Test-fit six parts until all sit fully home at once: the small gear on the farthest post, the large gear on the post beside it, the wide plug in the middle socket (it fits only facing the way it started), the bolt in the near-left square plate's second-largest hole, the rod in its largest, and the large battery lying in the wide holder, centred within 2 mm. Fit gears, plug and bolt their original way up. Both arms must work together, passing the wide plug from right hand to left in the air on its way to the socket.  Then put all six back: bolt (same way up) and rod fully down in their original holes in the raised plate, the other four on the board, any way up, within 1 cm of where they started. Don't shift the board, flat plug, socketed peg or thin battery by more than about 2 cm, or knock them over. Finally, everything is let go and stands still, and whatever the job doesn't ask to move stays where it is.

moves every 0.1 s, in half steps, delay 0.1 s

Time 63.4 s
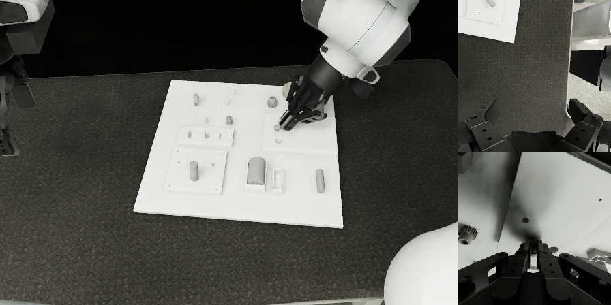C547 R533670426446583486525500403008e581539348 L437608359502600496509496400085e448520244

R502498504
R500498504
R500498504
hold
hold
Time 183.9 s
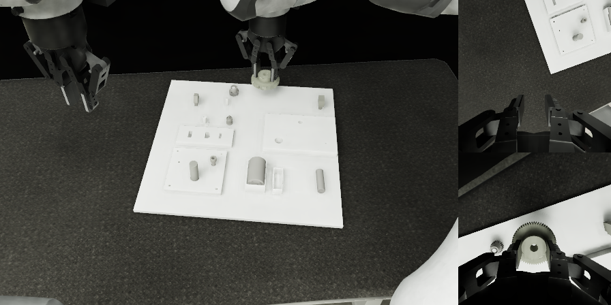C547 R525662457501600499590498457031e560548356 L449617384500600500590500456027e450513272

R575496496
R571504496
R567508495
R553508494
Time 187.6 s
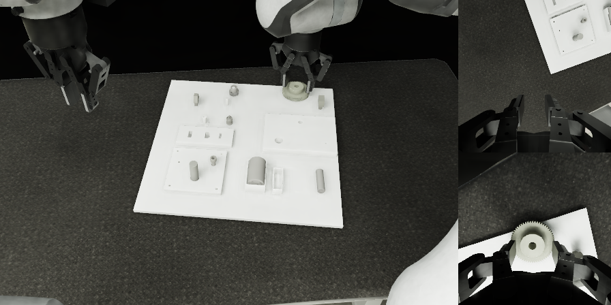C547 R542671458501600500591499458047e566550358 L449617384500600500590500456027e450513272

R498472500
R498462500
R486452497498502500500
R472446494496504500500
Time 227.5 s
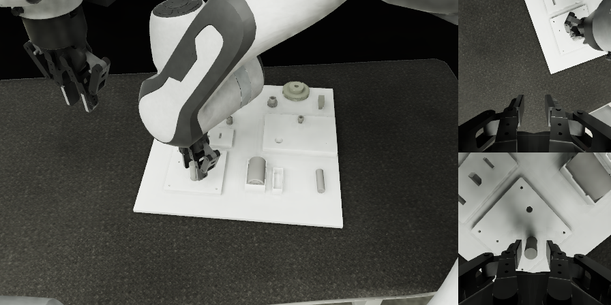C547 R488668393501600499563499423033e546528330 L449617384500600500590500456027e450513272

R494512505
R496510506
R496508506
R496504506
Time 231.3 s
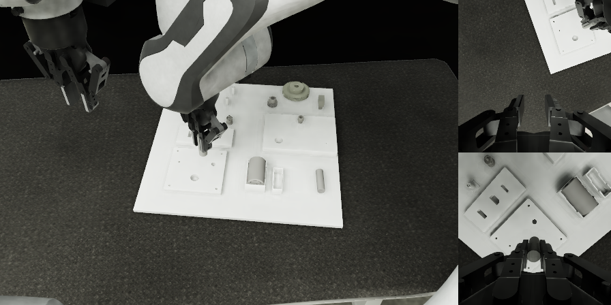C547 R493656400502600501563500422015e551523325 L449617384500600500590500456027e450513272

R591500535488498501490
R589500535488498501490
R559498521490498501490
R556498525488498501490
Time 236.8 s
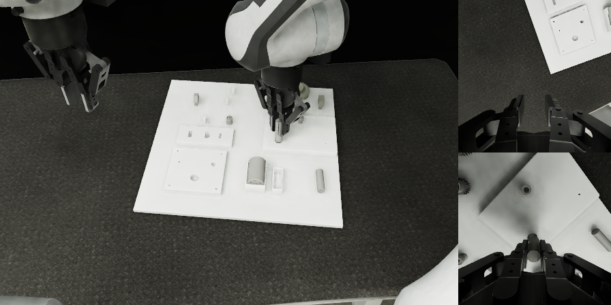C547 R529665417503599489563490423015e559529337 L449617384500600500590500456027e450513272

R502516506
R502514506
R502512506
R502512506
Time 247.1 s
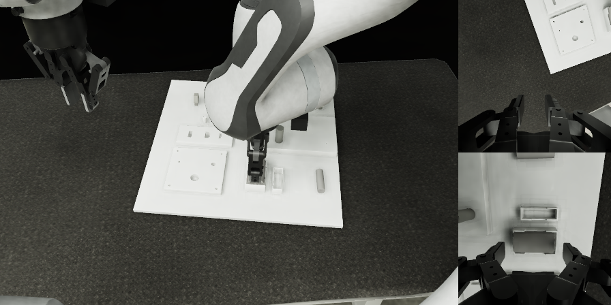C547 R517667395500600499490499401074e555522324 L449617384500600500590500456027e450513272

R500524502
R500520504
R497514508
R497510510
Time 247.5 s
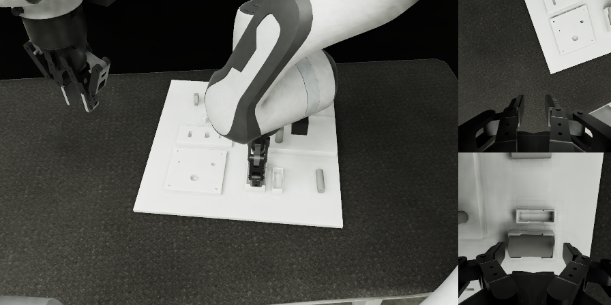C547 R517669394501600498490498401074e554523325 L449617384500600500590500456027e450513272

R495508510
R495508512
R495508512
R497508508
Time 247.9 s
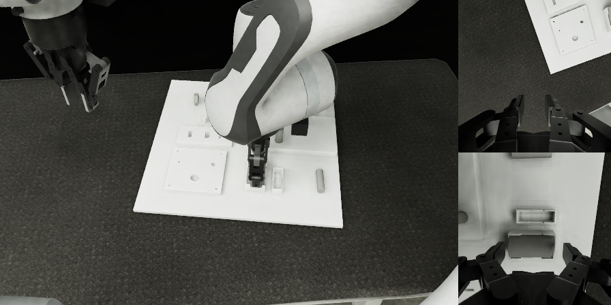C547 R517670394500600499490499401074e554523326 L449617384500600500590500456027e450513272

R498506506
R500502504
hold
hold
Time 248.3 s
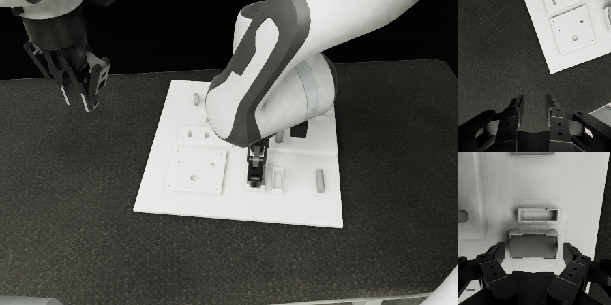C547 R517670395500600499490499401074e554523326 L449617384500600500590500456027e450513272

hold
R502500500500498500460
R502500500500500500460
R502500500500500500460
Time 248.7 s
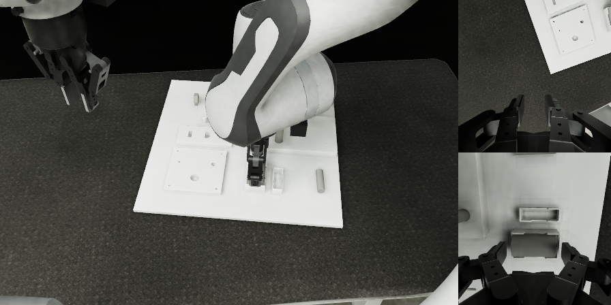C547 R517670395500600499490499401065e554523326 L449617384500600500590500456027e450513272

R502500500500500500460
R502500498500500500460
R502500498500500500460
R502500498500500500460
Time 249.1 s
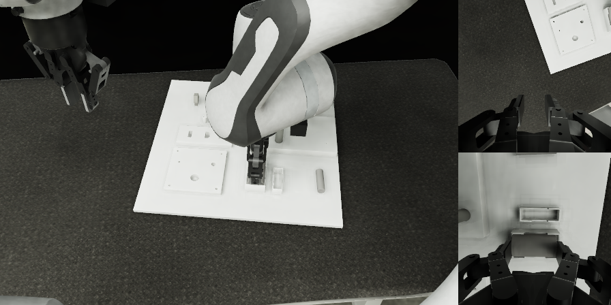C547 R517670395500600500490500400055e554523326 L449617384500600500590500456027e450513272

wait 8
R502490498
R500478498
R500468498
R500458498
R500446498
R500438498
R500432498
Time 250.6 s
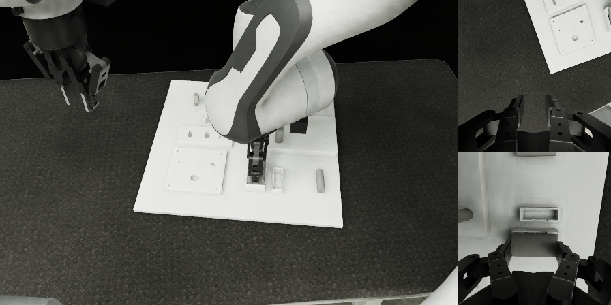C547 R517668395500600500490500400055e554522325 L449617384500600500590500456027e450513272

R500428498
R519440493
R539456483
R563474469
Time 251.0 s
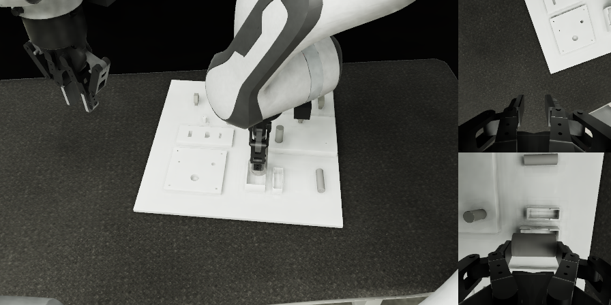C547 R518661397501600501490502400055e557520320 L449617384500600500590500456027e450513272

R579484460
R577488460
R559504467
R536516473
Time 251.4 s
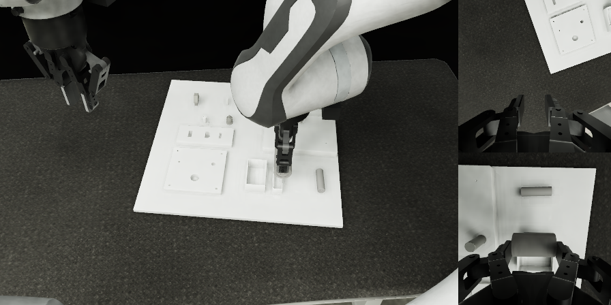C547 R530661394502600500491500400055e560518317 L449617384500600500590500456027e450513272

R518524479500504504490
R503518486
R497520492
R492522497
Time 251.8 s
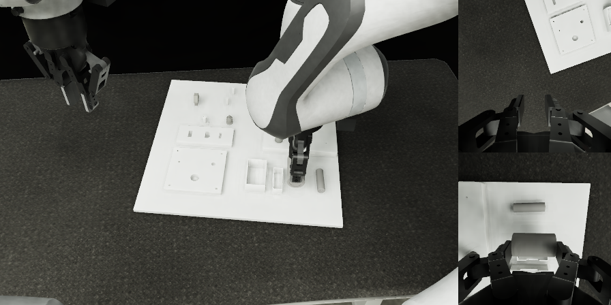C547 R535664391502600500490500400055e561518317 L449617384500600500590500456027e450513272

R492524499
R492524499
R494520502
R494516502
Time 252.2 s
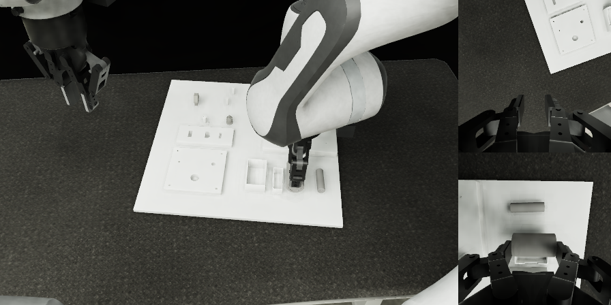C547 R535667391501600500490500400055e560519319 L449617384500600500590500456027e450513272

R494514502
R494514504
R494514504
R494510504
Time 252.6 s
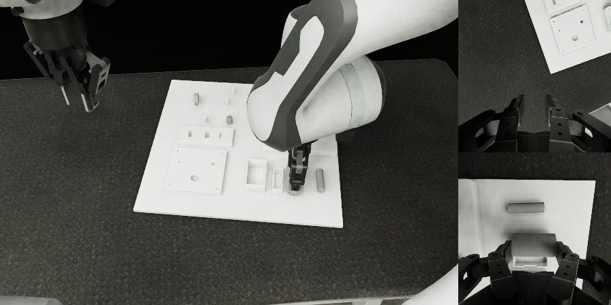C547 R535669390501600499490500401055e560520321 L449617384500600500590500456027e450513272

R494506504
R494502504
R494500505
R494500504
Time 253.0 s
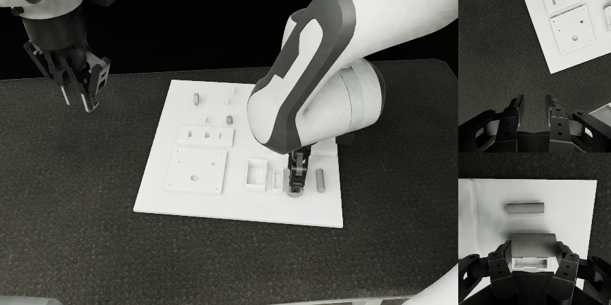C547 R535670390501600499490500401055e560520322 L449617384500600500590500456027e450513272

R492500503
R492500503
R494500504
R496502502
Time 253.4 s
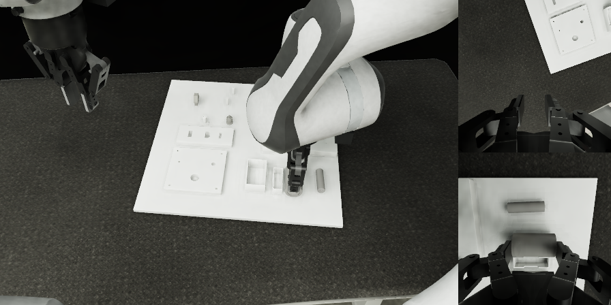C547 R534670391500600500489500401055e559520322 L449617384500600500590500456027e450513272

hold
hold
hold
hold
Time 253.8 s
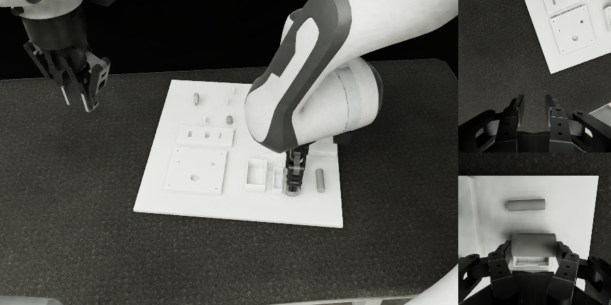C547 R534670391500600500489500401055e559520322 L449617384500600500590500456027e450513272

hold
R500498500
R500496500
R500496500500498500518
R500496498500500500518
R500498498500500500518
R500498498500500500512
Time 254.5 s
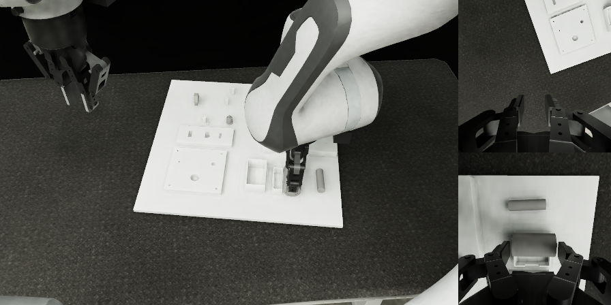C547 R534670391500600500489500401066e559520322 L449617384500600500590500456027e450513272

hold
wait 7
R502488498
R502478498
R500466498
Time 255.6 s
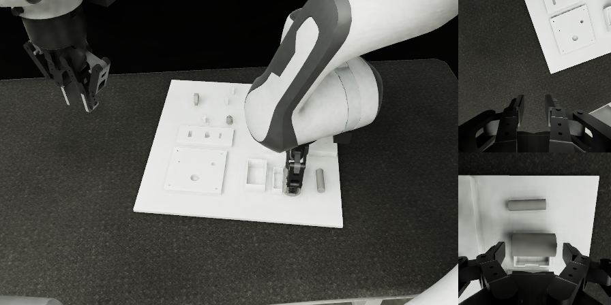C547 R534670391500600500489500401073e559520322 L449617384500600500590500456027e450513272

R502456496
R502436494
R503418492
R501386492
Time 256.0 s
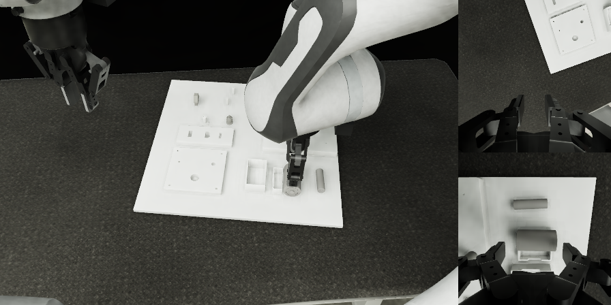C547 R534665392500600500489500401073e561518317 L449617384500600500590500456027e450513272

R501358490
R499340490
R499330490
R501350488
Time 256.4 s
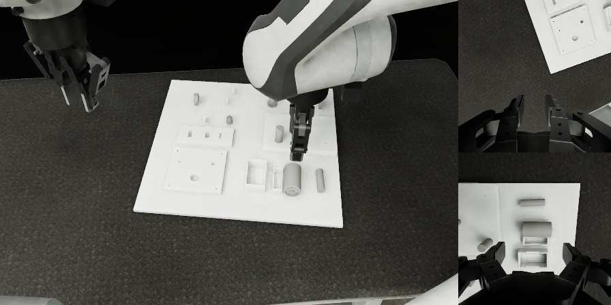C547 R534646392500600500489500401073e564514304 L449617384500600500590500456027e450513272

R503374486
R503422486
R503462488
R503490490
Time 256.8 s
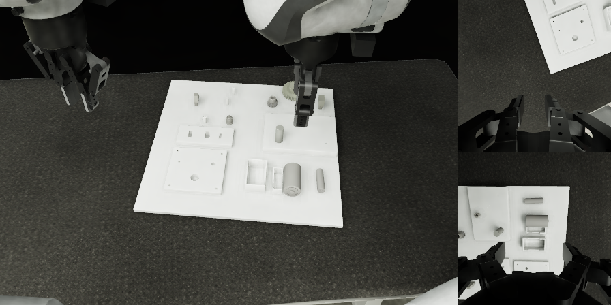C547 R533628392499600501489501401073e568513290 L449617384500600500590500456027e450513272

R503502492
R503504492
R502502494
R502502496
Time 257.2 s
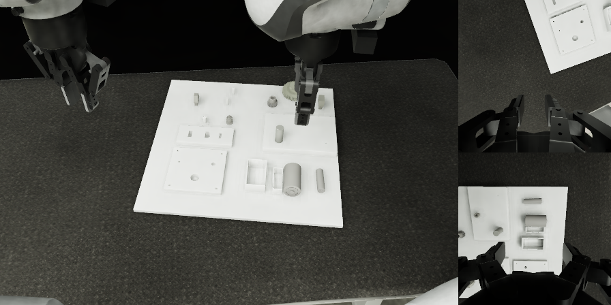C547 R533627391499600500489500401073e568513289 L449617384500600500590500456027e450513272

hold
hold
R504500502
R504500504
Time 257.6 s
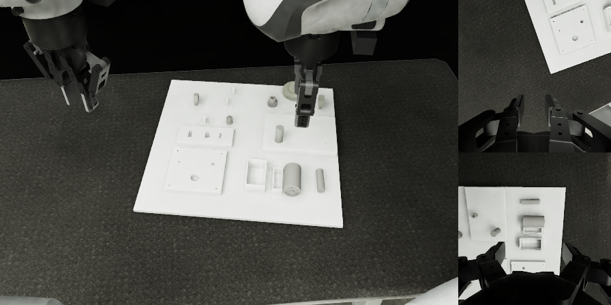C547 R533627390500600500490500401073e568513289 L449617384500600500590500456027e450513272

R502500504
hold
hold
hold
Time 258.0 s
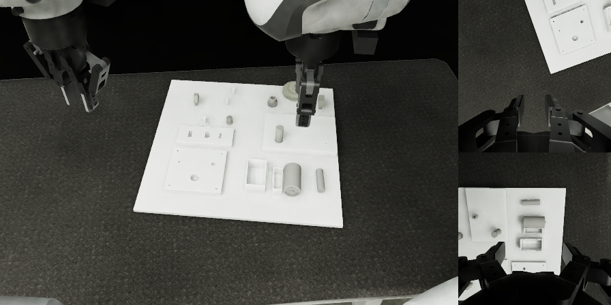C547 R534627391500600500489500401073e568513289 L449617384500600500590500456027e450513272

hold
hold
hold
hold
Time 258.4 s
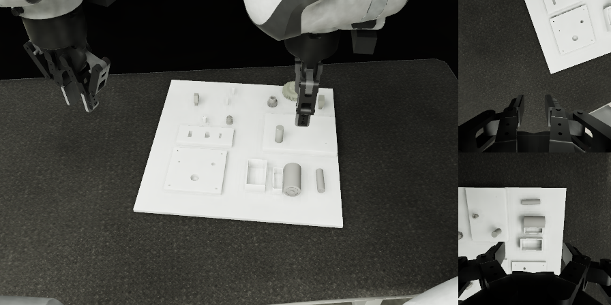C547 R534627391500600500489500401073e568513289 L449617384500600500590500456027e450513272

hold
hold
hold
hold
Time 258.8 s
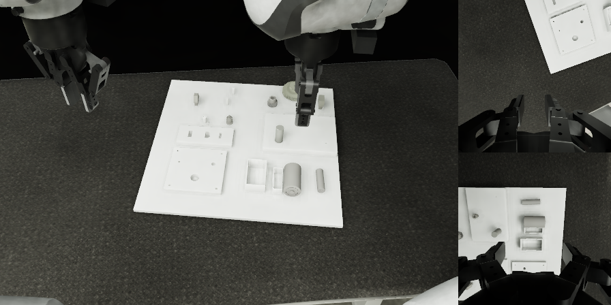C547 R534627391500600500489500401073e568513290 L449617384500600500590500456027e450513272

hold
hold
hold
hold
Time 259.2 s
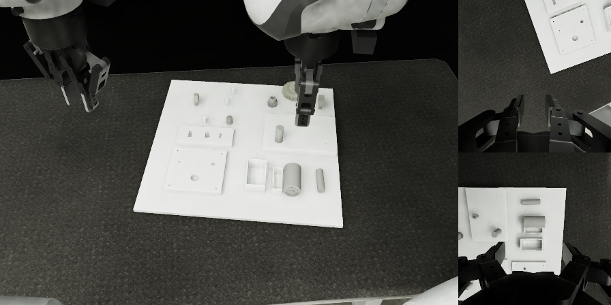C547 R534627391500600500489500401073e568513290 L449617384500600500590500456027e450513272

done
